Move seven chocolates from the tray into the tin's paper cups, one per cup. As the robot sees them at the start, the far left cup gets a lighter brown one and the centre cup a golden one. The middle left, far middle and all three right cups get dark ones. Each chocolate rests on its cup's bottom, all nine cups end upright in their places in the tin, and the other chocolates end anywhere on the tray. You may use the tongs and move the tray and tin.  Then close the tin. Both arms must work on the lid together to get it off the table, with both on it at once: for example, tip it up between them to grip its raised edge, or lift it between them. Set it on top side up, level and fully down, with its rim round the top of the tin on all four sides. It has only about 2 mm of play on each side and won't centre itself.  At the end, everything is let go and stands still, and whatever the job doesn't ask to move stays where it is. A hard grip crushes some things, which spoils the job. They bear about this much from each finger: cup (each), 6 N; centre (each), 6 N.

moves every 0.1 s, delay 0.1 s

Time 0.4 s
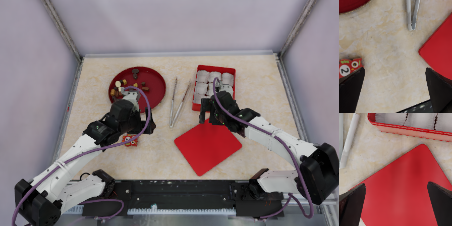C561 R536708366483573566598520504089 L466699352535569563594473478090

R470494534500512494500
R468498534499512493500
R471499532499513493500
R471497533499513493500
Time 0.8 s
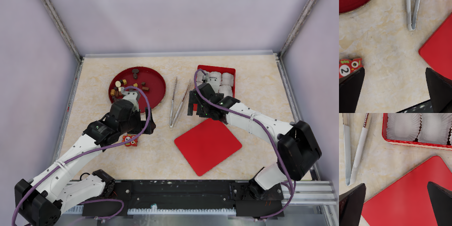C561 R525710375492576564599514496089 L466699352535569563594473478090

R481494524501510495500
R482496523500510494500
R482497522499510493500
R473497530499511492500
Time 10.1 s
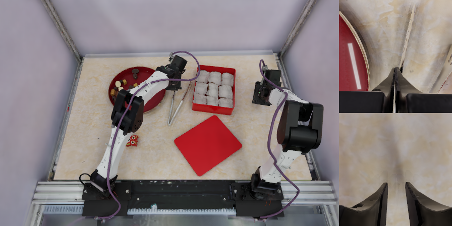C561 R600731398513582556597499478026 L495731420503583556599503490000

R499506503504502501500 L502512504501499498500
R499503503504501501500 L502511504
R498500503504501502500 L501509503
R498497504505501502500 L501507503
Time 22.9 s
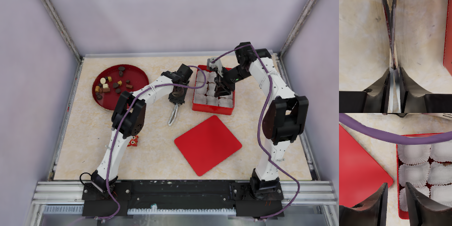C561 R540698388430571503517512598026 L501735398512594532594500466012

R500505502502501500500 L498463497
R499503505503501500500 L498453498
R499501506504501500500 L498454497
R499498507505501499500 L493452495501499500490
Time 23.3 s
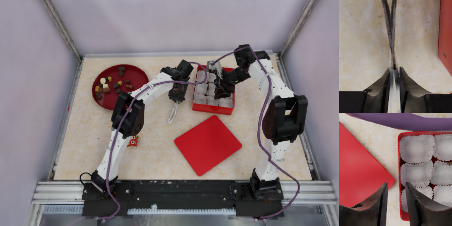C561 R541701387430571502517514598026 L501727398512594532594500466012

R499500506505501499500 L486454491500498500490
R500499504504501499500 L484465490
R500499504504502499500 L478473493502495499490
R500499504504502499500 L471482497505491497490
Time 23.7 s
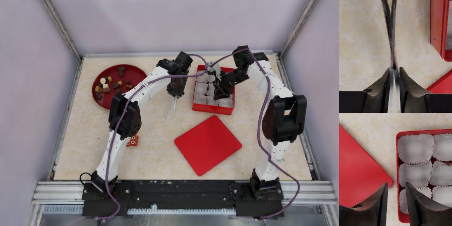C561 R540703388431572503516512598026 L500715397513593534594499467012

R500500503504503499500 L461491492504489497490
R500500503503503499500 L457497491504489498490
R500499504503503499500 L465499495504491498490
R500498505503503499500 L467502494504492499490
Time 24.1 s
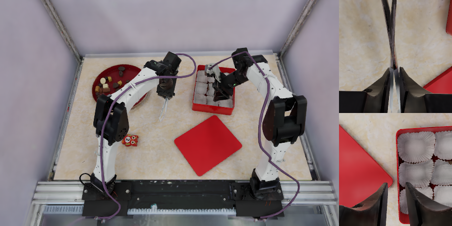C561 R541705387432574504517511598026 L488711392511593535597498476012

R501500505503502499500 L467504491504492499490
R501499504503502500500 L468506490503493499490
R501500504503502500500 L464504489503492499490
R500501504503502500500 L463502490503492499490
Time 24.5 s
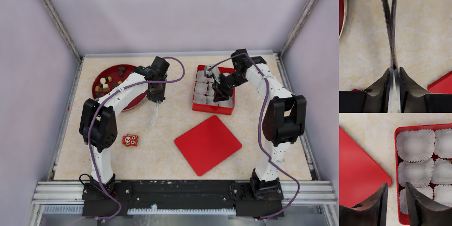C561 R541707387433575504518511598026 L477711387508593537598498482012

R501499504503502500500 L466504490503493500490
R500500505503503500500 L464505487502493500490
R500500505503502500500 L463507487502494500490
R500500505503502500500 L466508487501495500490
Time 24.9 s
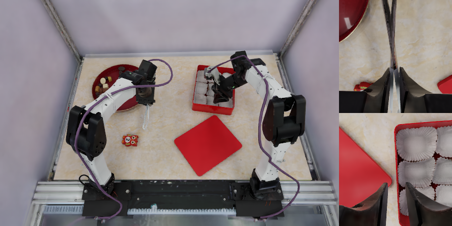C561 R541709387434575504519511598026 L466710382506592539599498490012

R499500505503502500500 L464508486501495500490
R499502504503502500500 L464508485501497500490
R499502504503502500500 L468509484500499501490
R499502504502502500500 L466509483499499500490
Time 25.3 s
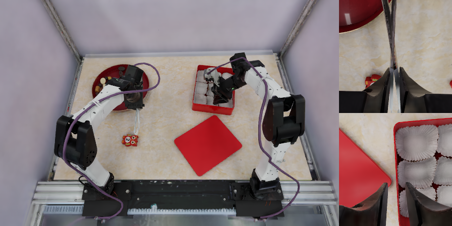C561 R541712387435576505519511598026 L454710377503591540600498499012

R499500506503502500500 L466509483499499500490
R499500506503502500500 L468511482
R500502505 L467511480498499499490
R500503504 L467510480498499498490
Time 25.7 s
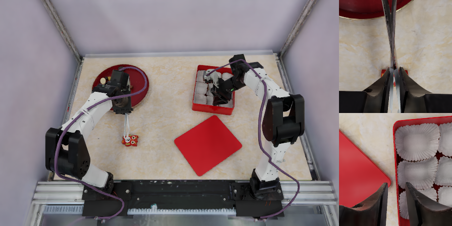C561 R541714387435576505519510598026 L442710372500591541600498504012

R500503505 L471511481498499498490
R500504505 L468512480498499498490
R499504505501502501500 L468513478497499499490
R499504505 L471514479497500499490
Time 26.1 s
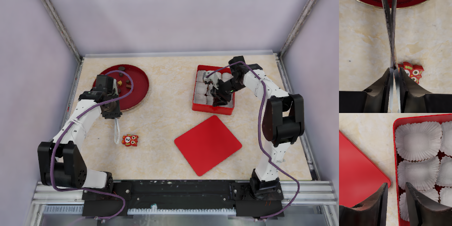C561 R541716387435576505520510598026 L431710366498591542599497511012

R499504505 L469513479497499500490
R500506504 L469513477496499499490
R500507504 L471514478495500499490
R500508504499502500500 L470514475495499499490
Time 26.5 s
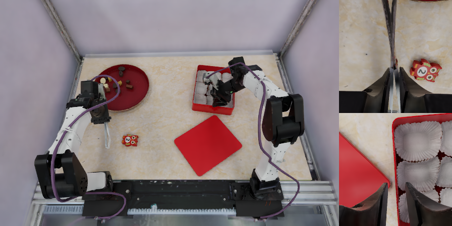C561 R541717387435576506520509598026 L420710361494590542598497519012

R500508505 L470515474494500499490
R500509504 L474515475494500498490
R499511504 L471515475495500498490
R500513503 L471515475495500497490
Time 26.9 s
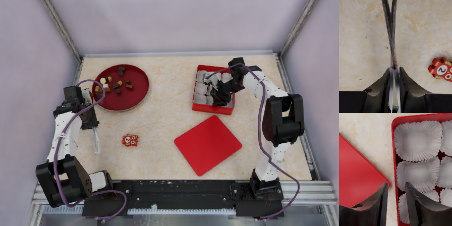C561 R541717387435576506520509598025 L408710355490591541596499526012

R500512503498501501500 L474516477495501497490
R499513503 L478527484496502497490
R499514502 L484539491497504497490
R499514502 L491540495498504496490
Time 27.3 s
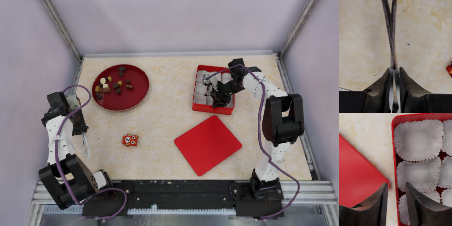C561 R541719387435576506520509598025 L398712349487591538595500532012

R499514502497500502500 L496543500498505496490
R499513503498500502500 L500540504499505497490
R499512503498500502500 L503540505500505497490
R498510503498500503500 L504538503499504497490
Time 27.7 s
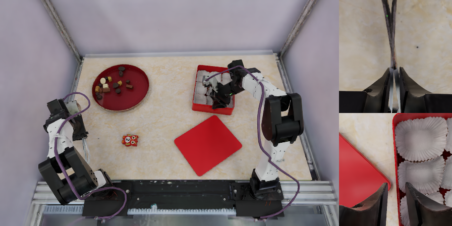C561 R541721386436576505520510597025 L396722347488592536595499532012

R498509503499500503500 L504529504500504497490
R498510502498500503500 L503525503500503498490
R498510502498500503500 L504523502499503498490
R498510502498500503500 L505525499498503498490
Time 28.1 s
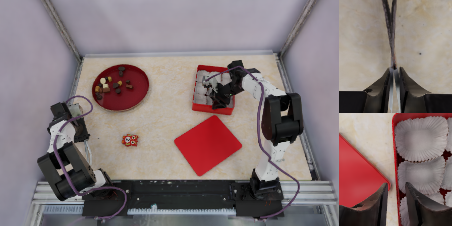C561 R541721386436576505520510597025 L395727348488592537595500532012

R498510502498500503500 L505525497497502498490
R498510502498500503500 L505525496496502498490
R498510502498500504500 L505524495496501498490
R498510502499500504500 L504523495496501498490
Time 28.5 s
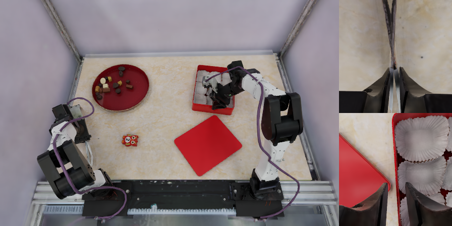C561 R541722386436576505520510597025 L395730348488592536595500532012

R498509502499500504500 L504521495496501498490
R498508502499500504500 L505518495497501498490
R498505503499500504500 L505516496497501498490
R498505503499500504500 L505515495497501498490
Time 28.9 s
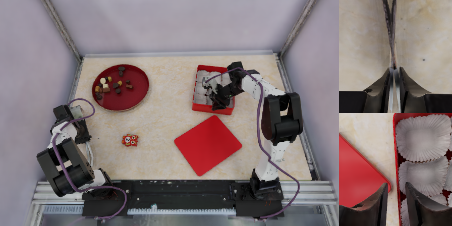C561 R541723386435576505520511597025 L395732348488592536595500532012

R498505502499500503500 L505515495497501498490
R499504502 L505515495497501498490
R500501502 L505513495497501498490
L504508497
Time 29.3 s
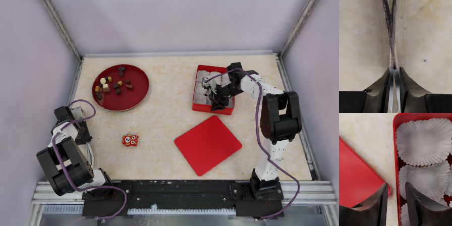C561 R540724386433574504519512597025 L395734347488593535595500532012

L502503501
R502500501 L501500502
hold
hold
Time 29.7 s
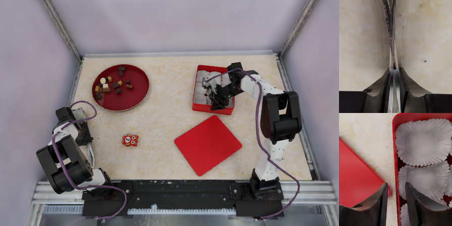C561 R540724386433574504519512597025 L396735346489593534595500532012

hold
hold
R500500500500500499474 L501501499499501500540
R500500500500500499474 L501500499500500500540
R500500500500500499485 L501500499500500500540
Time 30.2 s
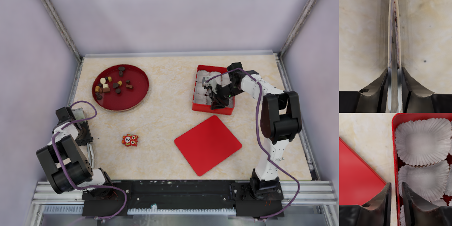C561 R540724386433574504519512597009 L396735346489593534595500532034

L500500499500500500521
L500500499499500500518
L500499500500500500510
hold
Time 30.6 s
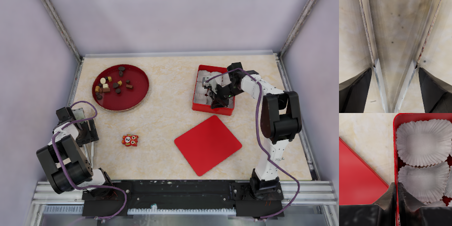C561 R540724386433574504519512597003 L396736346489593534595500531070

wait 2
R502493502 L500485499
R503487503 L500470498
R503485503 L500466498
R502474503 L502448507503500501500
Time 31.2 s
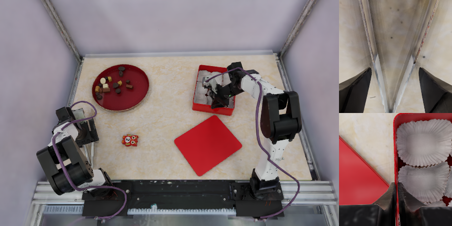C561 R540724386433574503519513597003 L397733346490594533595499531070

R500463504 L506439510503500500500
R497456504502501501498 L512449520503501500500
R492452504504502502498 L514463530504502500500
R489451502505502502498 L516481534504502500500
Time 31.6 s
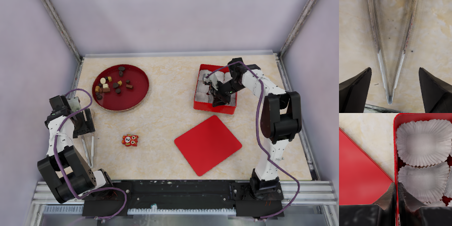C561 R541718386435576501520516597003 L398717352489591539596500529070

R491458502505502502498 L510492524
R478462498507504502498 L506489529504499501500
R465465496509506503498 L503483537509499503500
R455468493510509503498 L505477549512500505500
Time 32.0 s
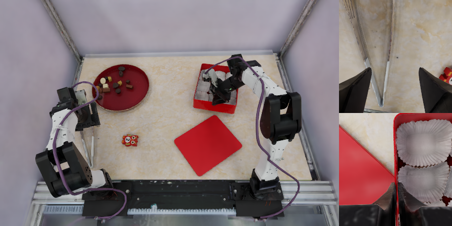C561 R539714384436577500524520595003 L403716359491591540597498525070

R461471497510507504498 L503479543512500504500
R462474502510510504498 L505479543512500503506
R464477507511512504498 L506479543511500503506
R459479504511514503498 L510477550512501503505
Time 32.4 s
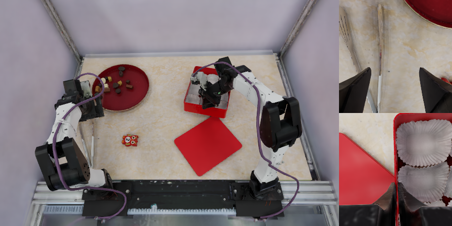C561 R528712379437578503529520593003 L406712369491588547598499521073

R464476504511511504498 L509479544511501502500
R461472506512511505498 L509479543512501502505
R461471509513512506498 L508478543512500502505
R457472508513514505498 L512476550513501502500
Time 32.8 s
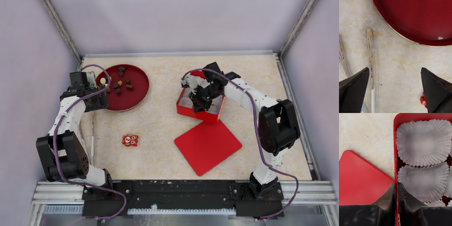C561 R518713375440579507538520590003 L410709380492584553599499517078

R463472507513511506498 L510478543511501502500
R461472506512511506498 L509478544512501502505
R462472508512513506498 L509477544512501502505
R458472508512515506498 L513475551513502502500
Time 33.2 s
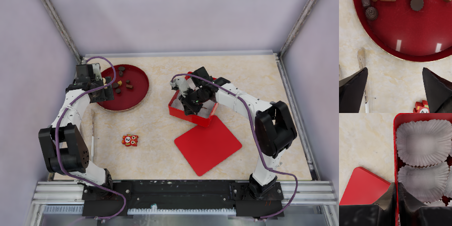C561 R508714372442580513545518587003 L415706390493580559599499513082

R462471509512512507498 L510477543512502501500
R459472510512512507498 L511476543512502501505
R458473513512513507498 L510476544512502501505
R453473513512515506498 L514473551513503502500
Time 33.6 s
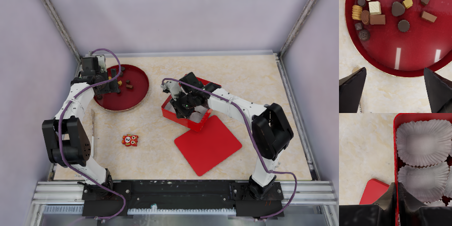C561 R499713368445581519553517583003 L419703400495576565600499509086

R457474514512512507498 L512477543512502502500
R454475513511513508498 L513478539511504501500
R453475514511515507498 L513479537510505501500
R451475514511516507498 L514478540510506501500
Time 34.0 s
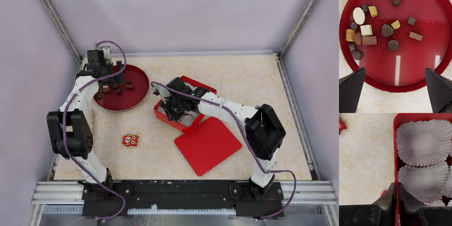C561 R489713366447581525560515579003 L424700410498572569600499504088

R447475511511516507498 L511481531508505501500
R452475509510515507498 L506485520507504501500
R458475511510515507498 L502486513505503500500
R466476512509514506498 L500486511505502500500
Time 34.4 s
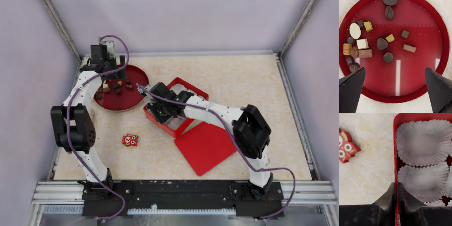C561 R475713364450580532567513573003 L427698417500570572600500501088

R474477511508513505498 L500486511505502500500
R478478511508511504498 L500488510505502500500
R481479510508510504498 L500490509504501500500
R483479509508508504498 L500494507503501500500
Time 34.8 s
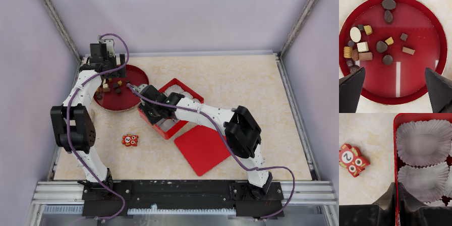C561 R469712364452580537573512568003 L427696418501568573600499500088

R484479509508507504498 L500496505
R484479509508507504498 L500498502
R483478509508507505498
R484478509508506505498
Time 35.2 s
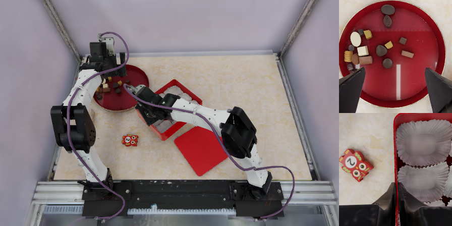C561 R466712364454580539575512565003 L427695420501567575600499499088

R487478509507505505498
R490478510507504504498
R492478511508504504498
R493478510508504504498
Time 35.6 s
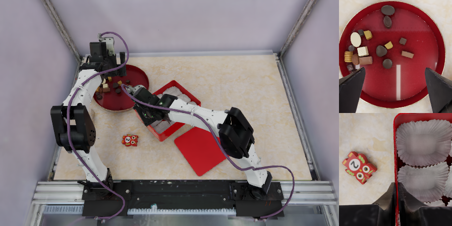C561 R464712363455580539576512563003 L427695420501566575600499499088

R493479510508504504498
R493480509507503504498
R493482508506502504498
R495487506504501504498
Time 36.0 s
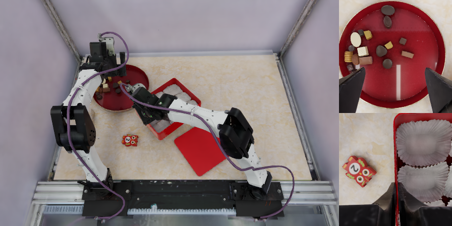C561 R463710365456578544578510562003 L427695420501566575600499499088

R496491504503500503498
R498493502
R499495500
R500496499
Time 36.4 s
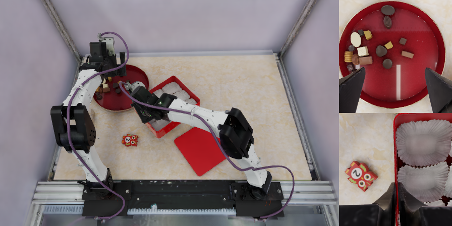C561 R462708366454576546578510561003 L427695420501566575600499499088

R501496499
R501497499
R502498498
R502498498
R502498498
R502498498
R501499498
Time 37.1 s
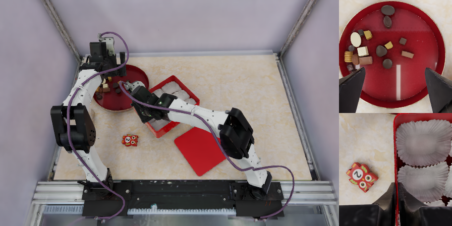C561 R462708367454575547578510561003 L427695420501566575600499499088

R501500499
hold
R500502499
R500502499
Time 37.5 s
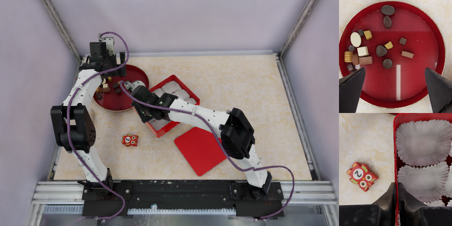C561 R462707366453575547578510562003 L427695420501566575600499499088

R500502499
R500502499
R500511499
R500520499
R500529499
R498529500
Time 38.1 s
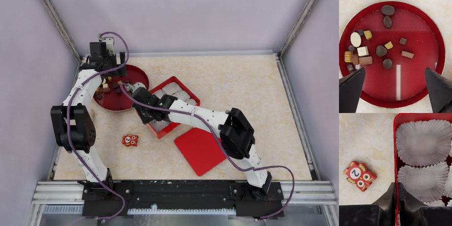C561 R463711366454576546578509562003 L427695420501566575600499499088

R495520502
R493516504501500503498
R493515504501500503498
R494518503
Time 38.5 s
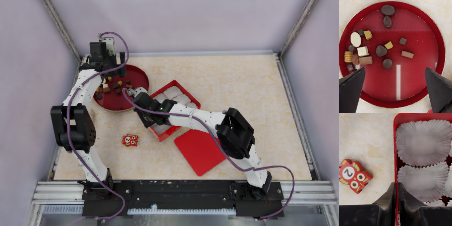C561 R463716365454576546578509562003 L427695420501566575600499499088

R497520502
R497517502
R497517503
R497518502
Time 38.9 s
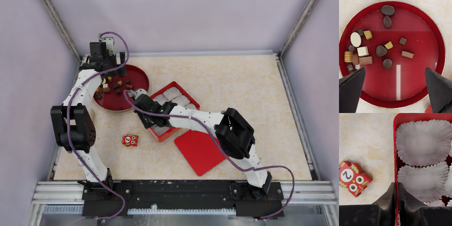C561 R463719366453575547578510562003 L427695420501566575600499499088

R497521502
R498524502
R499523502
R499521502
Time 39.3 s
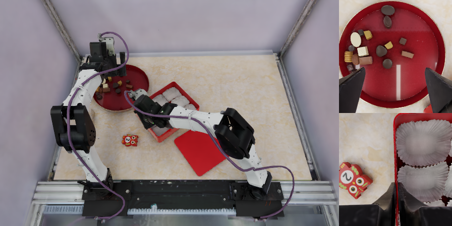C561 R462720366452574547578510562003 L427695420501566575600499499088

R499521501
R499520501
R499520501498500498498
R500520501498500498498
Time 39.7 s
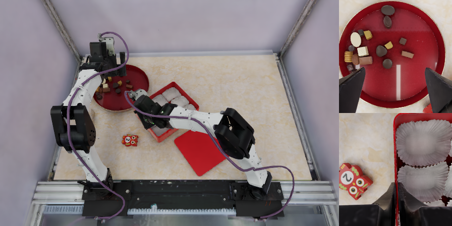C561 R462720366452573548578511562003 L427695420501566575600499499088

R500520501498500498498
R501518500498500497498
R502512500
R502503501
